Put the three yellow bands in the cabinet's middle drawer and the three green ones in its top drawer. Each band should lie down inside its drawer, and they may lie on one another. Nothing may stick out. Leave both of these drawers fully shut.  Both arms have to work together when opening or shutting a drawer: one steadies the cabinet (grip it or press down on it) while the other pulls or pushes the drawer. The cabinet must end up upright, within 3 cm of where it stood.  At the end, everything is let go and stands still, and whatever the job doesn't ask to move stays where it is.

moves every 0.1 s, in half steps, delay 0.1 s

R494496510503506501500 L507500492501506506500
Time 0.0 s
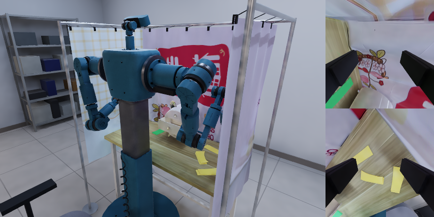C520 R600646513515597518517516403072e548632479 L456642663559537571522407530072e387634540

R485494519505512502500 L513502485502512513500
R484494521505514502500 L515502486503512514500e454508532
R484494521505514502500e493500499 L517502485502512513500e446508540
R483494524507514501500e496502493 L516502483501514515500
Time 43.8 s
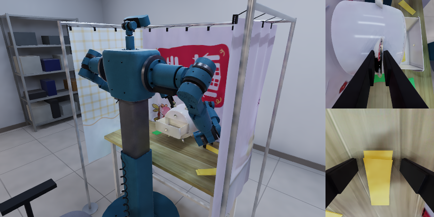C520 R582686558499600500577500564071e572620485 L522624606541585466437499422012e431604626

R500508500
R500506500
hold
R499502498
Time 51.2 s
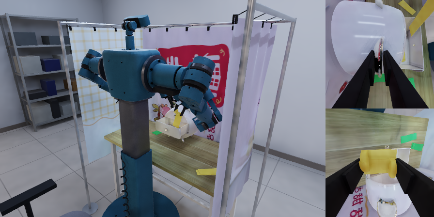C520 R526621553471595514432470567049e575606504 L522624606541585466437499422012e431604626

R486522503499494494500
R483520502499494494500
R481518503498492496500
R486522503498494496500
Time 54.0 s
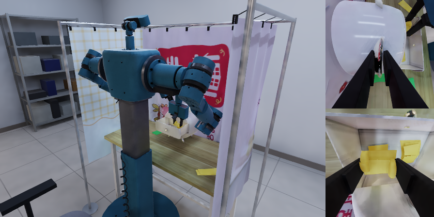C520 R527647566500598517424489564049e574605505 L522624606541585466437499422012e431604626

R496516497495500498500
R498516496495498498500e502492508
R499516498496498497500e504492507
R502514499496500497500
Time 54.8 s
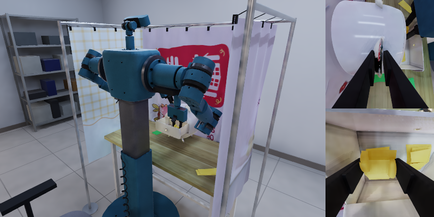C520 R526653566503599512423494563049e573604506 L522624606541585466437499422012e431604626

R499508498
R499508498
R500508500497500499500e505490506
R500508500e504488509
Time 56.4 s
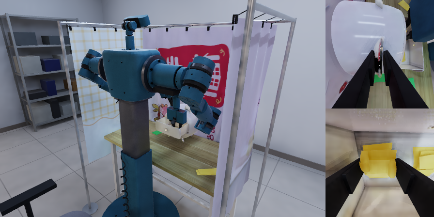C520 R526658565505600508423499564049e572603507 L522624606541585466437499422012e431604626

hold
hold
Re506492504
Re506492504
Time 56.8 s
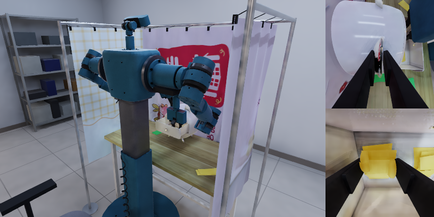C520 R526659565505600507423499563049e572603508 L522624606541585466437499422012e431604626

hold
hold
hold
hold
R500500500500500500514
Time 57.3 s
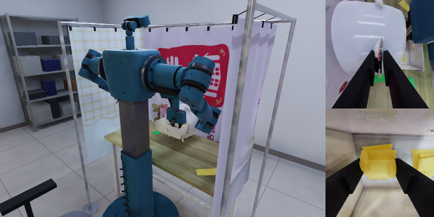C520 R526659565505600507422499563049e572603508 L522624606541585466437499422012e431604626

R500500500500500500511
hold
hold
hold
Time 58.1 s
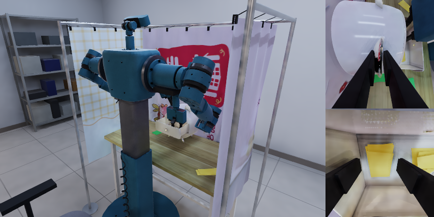C520 R526655565506600508423499564060e573601509 L522624606541585466437499422012e431604626

R520400499513504500500
R547414487513504500500
R574430474511504499500
R584436471511504499500e544508462
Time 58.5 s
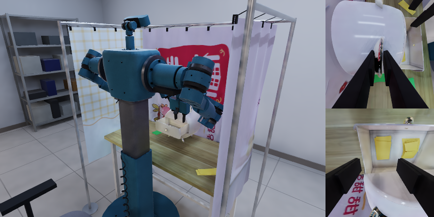C520 R533636562506599516424494565060e579597509 L522624606541585466437499422012e431604626

R586436470511504499500e536514460
R567448473510504502500
R556458479507504501500
R532478488
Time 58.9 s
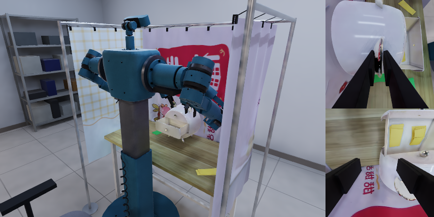C520 R549624556507597523427489567060e587597502 L522624606541585466437499422012e431604626

R509494500e492510497
Re488514499
hold
hold
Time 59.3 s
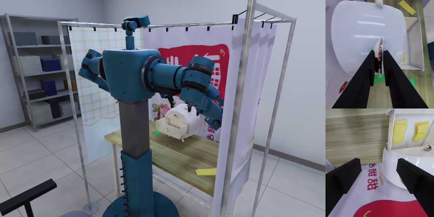C520 R553621556507597524427489568060e589597501 L522624606541585466437499422012e431604626

hold
R498504501e496508496
R492510502504502504500e488520490
R485518505506504508500e477538480
R481528507508506512500e462552474
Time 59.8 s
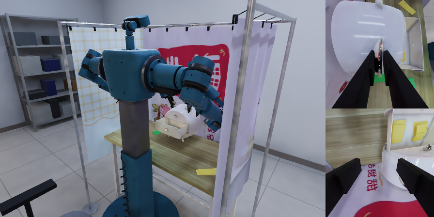C520 R552623556506596526428486568060e586601499 L522624606541585466437499422012e431604626

R476536505510510515500e453566463
R478544500510514515500e439574454
R479550495510518515500e425580444
R484558486508520516500e413580434
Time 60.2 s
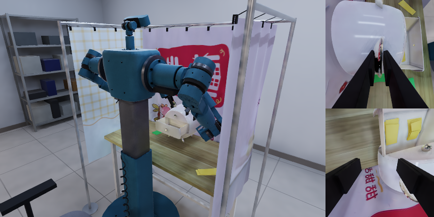C520 R548631558499594533437474573060e575615491 L522624606541585466437499422012e431604626

R492564475505524515500e403576423
R498572461502530513500e395570416
R503580443498532510500e388560406
R509582424495532507500e384548402
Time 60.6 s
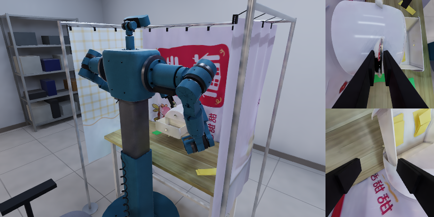C520 R548645552498592538455465582060e555630474 L522624606541585466437499422012e431604626

R514586403488534504500e382534398
R514586386483534502500e383520400
R513580375481532498500e387506404
R510572363478530496500e392494409
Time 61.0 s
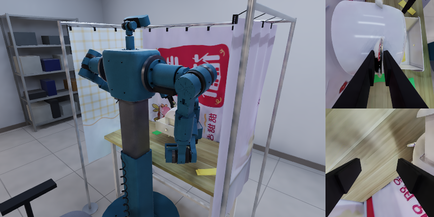C520 R552662531506595530478472593060e531637453 L522624606541585466437499422012e431604626

R504562360475524495500e401486418
R499552364473520496500e412480428
R496538377476516496500e428476440
R495526397480512496500e442478451
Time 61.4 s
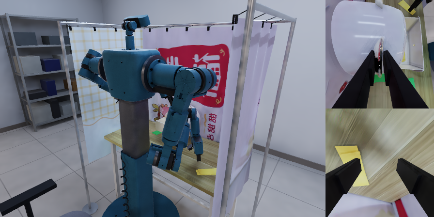C520 R554674502515598511494490599060e511634437 L522624606541585466437499422012e431604626

R494518420485510496500e457482463
R496510455490506498500e476488479
R497504481e490496494
hold
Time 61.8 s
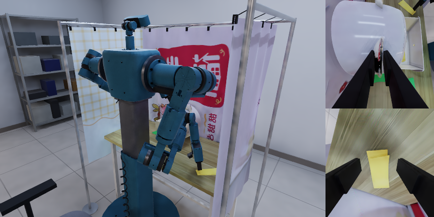C520 R553677488517599500500500600060e503631430 L522624606541585466437499422012e431604626

hold
hold
hold
R504508498500498500512
R506514499500498500512
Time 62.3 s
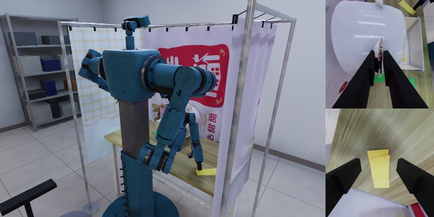C520 R553678488517599500500500600064e503631429 L522624606541585466437499422012e431604626

R508516498e533508477
R509516500500498500500e542508472
R513516498
R508516498499498498500
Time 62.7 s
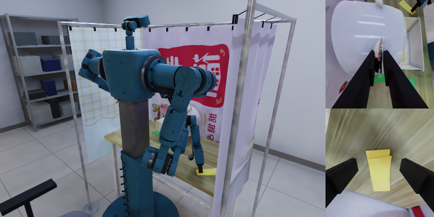C520 R555681488517599501498500600072e508632426 L522624606541585466437499422012e431604626

R506512499
R504512498e523502484
R502512499e524502481
R504512498
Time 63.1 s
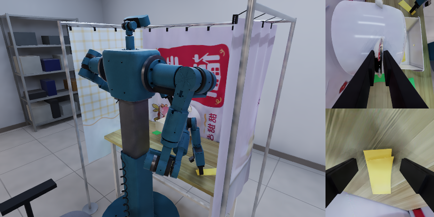C520 R556684488517599500498500600072e511632424 L522624606541585466437499422012e431604626

R502510499
R502508499
R500508500
R500508500e513500489
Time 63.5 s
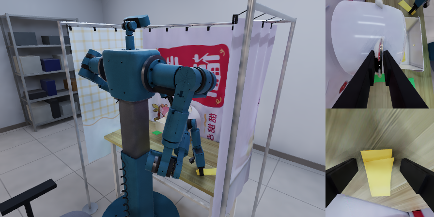C520 R556686488517598501497500600072e512632423 L522624606541585466437499422012e431604626

R499506498e514500488
R502504499
hold
R500502500
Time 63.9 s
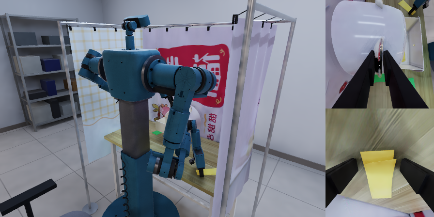C520 R556687488517598500498500600072e514632421 L522624606541585466437499422012e431604626

hold
R500502500
R500504500
hold
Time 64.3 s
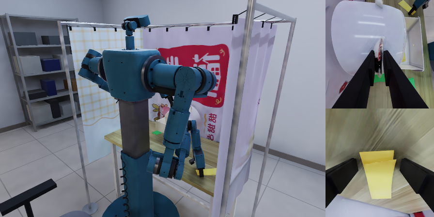C520 R556688488517598500498500600072e514632421 L522624606541585466437499422012e431604626

R499502498
R500500500
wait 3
R499502498500500500460
R499502498500500500460
R498502501500500500460
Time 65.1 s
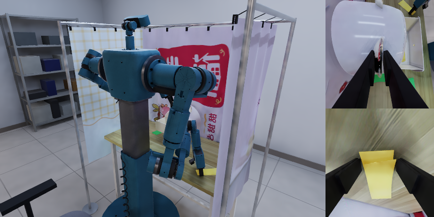C520 R556687488518598501498500600054e514632421 L522624606541585466437499422012e431604626

R501500497500500500460
R499496498500500500460
R500500500500500500460
hold
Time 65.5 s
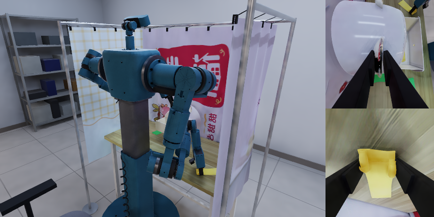C520 R556687488518598501498499600050e514632421 L522624606541585466437499422012e431604626

hold
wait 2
R496476502500500500505
R494454505
R486444543508500516500
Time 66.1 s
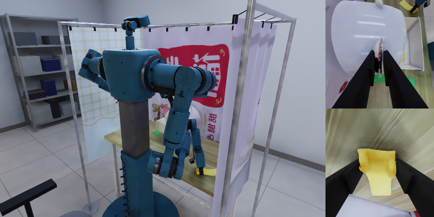C520 R556684487517598500498501600050e514633424 L522624606541585466437499422012e431604626

R479440575513500531500
R483438591516500532500
R481440592516500532500e547514613
R481440592516500532500e553506606
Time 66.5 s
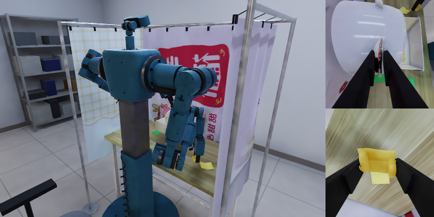C520 R551672502495600508498492600050e518636444 L522624606541585466437499422012e431604626

R485440590516500532500
R481440592516500532500
R479440591516500532500
R487454567521494525500e544494538
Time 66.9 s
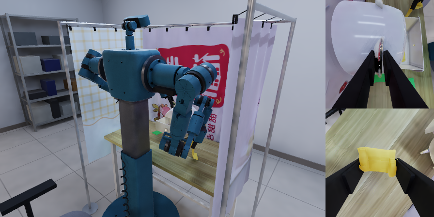C520 R546659521470594519501480598049e526636465 L522624606541585466437499422012e431604626

R497470544525490514500e553506489
R504488516525484505500
R506496504529480499500
R505500497528480497500e529514434
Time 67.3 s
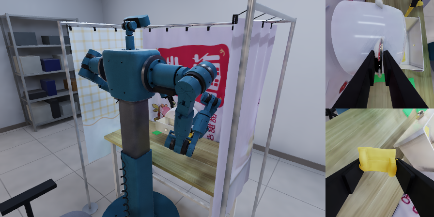C520 R544653530459585532496464593049e533635468 L522624606541585466437499422012e431604626

R504500496528480497500e536512428
R512486496523478497500
R519472502521478496500
R530436514516476496500
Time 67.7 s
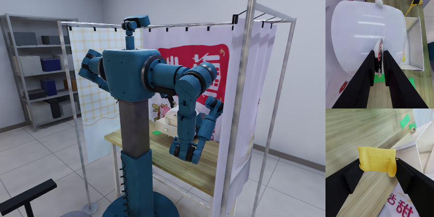C520 R545651530454578542481445582049e538638457 L522624606541585466437499422012e431604626

R541410520508474494500e608474573
R543398532509472491500e616460585
R539400529507472492500
R501408542510476493500
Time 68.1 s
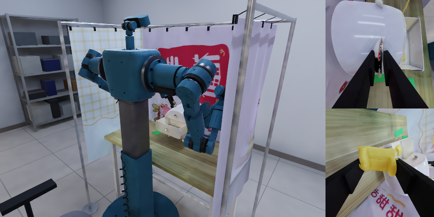C520 R553632534447576538461439569049e559632471 L522624606541585466437499422012e431604626

R465416555512480492500
R463448538508488494500e532472533
R477478521504496498500e534488496
R484490513501496497500
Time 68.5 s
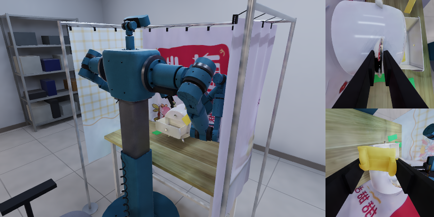C520 R548617543446576536450437560049e568623485 L522624606541585466437499422012e431604626

R484488513
R479490513502498499500
R478492513504496498500e506494504
R478494513501496497500e513492503
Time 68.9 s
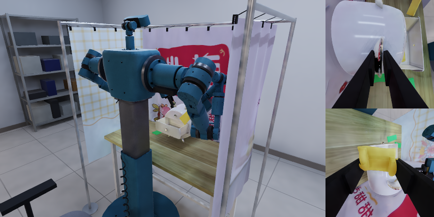C520 R544615545447577536448437558049e569622487 L522624606541585466437499422012e431604626

R479494513500496496500
R478500513499496494500
R477506512494498492500
R477506512493498490500
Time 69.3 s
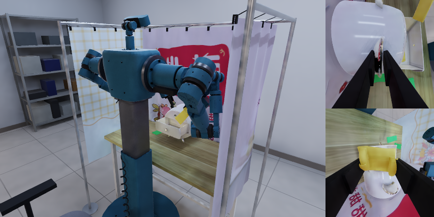C520 R539615548449579534445440557049e569620489 L522624606541585466437499422012e431604626

R477504512493498490500e511484517
R476506510493498490500e515484513
R478512509495498489500
R479512511493498490500
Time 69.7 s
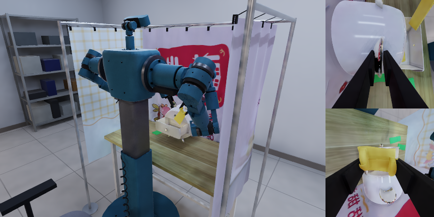C520 R534616550455584529439447560049e569617494 L522624606541585466437499422012e431604626

R477510512493496490500
R477508512493498490500e507482519
R478510509493498490500e513482516
R482510509495498489500
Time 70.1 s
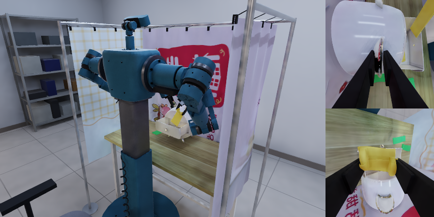C520 R529618553460588524436454561049e568615498 L522624606541585466437499422012e431604626

R478510509493498490500
R476510510493498490500
R477508512494498492500e508478521
R476510510494498492500e514474520
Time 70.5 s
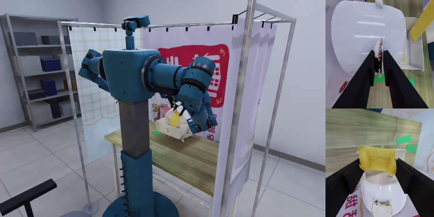C520 R524621555467593518431463563049e567611503 L522624606541585466437499422012e431604626

R482510509495498489500
R480510510493498490500
R476510510493498490500
R476510510493498490500e504472525
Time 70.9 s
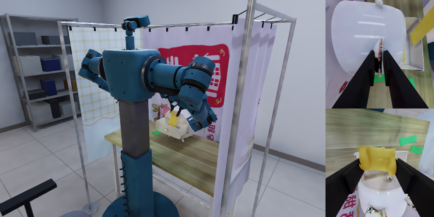C520 R520623557473595513428471563049e567607507 L522624606541585466437499422012e431604626

R479508511493496490500e511466526
R483508511495498489500
R479510511495498489500
R476510510493498490500
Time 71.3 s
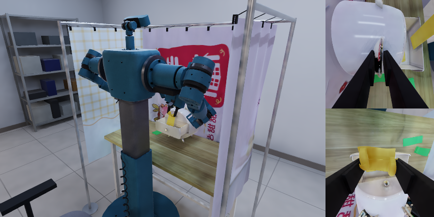C520 R515625559481598507425481563049e565601513 L522624606541585466437499422012e431604626

R476508510494498492500e493470526
R479512508494498492500e500470522
R487516509495498489500
R482516509496498491500
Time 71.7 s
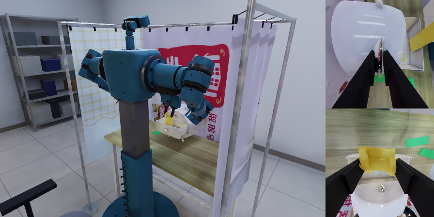C520 R511628561487599502423488563049e563597517 L522624606541585466437499422012e431604626

R487522504496500496500
R491526504496500497500
R496526504497500495500e502492504
R505516511504500494500e512488505
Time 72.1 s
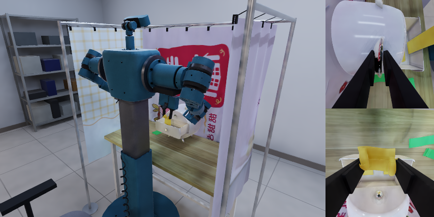C520 R508633563492600499423494563049e560596519 L522624606541585466437499422012e431604626

R517506521509500491500
R518504522509500491500
R517504521510500493500
R519502520508500494500
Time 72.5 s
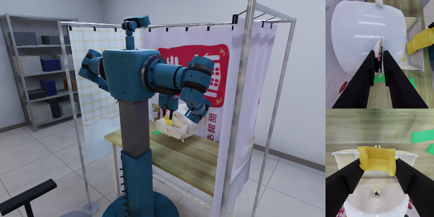C520 R510635567497600505422495563049e561594520 L522624606541585466437499422012e431604626

R520502521508502494500
R518504522510502493500
R517504521509500491500
R519504520509500491500
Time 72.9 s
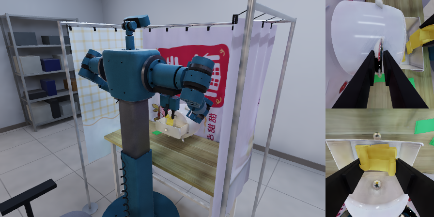C520 R514635571503599512423495563049e563593520 L522624606541585466437499422012e431604626

R514512515506500495500
R509522509
R504526503
R499528498497500499500
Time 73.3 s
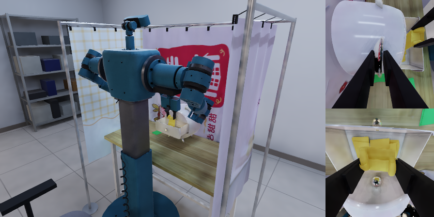C520 R516638575506599516422495563049e564593519 L522624606541585466437499422012e431604626

R498528496
R499526498496500500500
R499516498
R499514498
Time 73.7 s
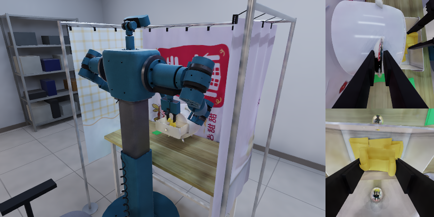C520 R516644574507599513423497563049e563595518 L522624606541585466437499422012e431604626

R499520498
R499516498
R501514497497500499500
R499516498
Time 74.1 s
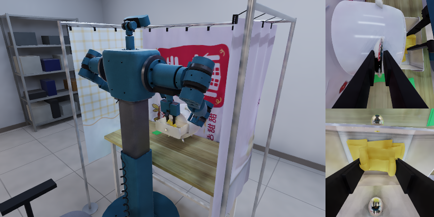C520 R516647574507599513422497563049e563597517 L522624606541585466437499422012e431604626

R497516499498500501500
R499512498
R502510499
R500510500498500501500
